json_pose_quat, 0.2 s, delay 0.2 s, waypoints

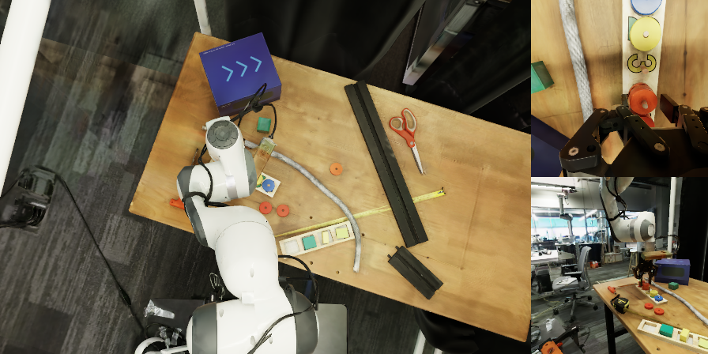R 593 98 47, 0 0 -100, -91 41 0, 44. Camera 332 -14 1374, 17 1 -99, 6 -100 0
{"arm": {"position": [0.593, 0.098, 0.047], "rotation": [0.003, -0.542, 0.840, 0.000], "gripper": 0.044}}

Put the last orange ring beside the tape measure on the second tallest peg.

{"arm": {"position": [0.592, 0.086, 0.081], "rotation": [0.000, -0.544, 0.839, 0.000], "gripper": 0.055}}
